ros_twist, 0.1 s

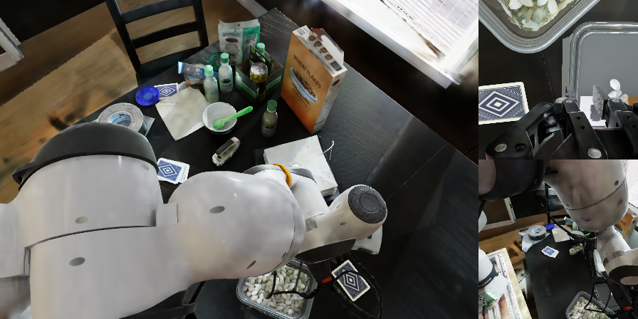R 490 -350 63, 0 0 -100, 36 93 0, 26. Camera 233 -298 901, 33 29 -90, 66 -75 -1

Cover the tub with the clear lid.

twist: {linear: {x: -0.005, y: 0.000, z: 0.006}, angular: {x: -0.01, y: -0.03, z: 0.02}}
gripper: {position: 0.026}
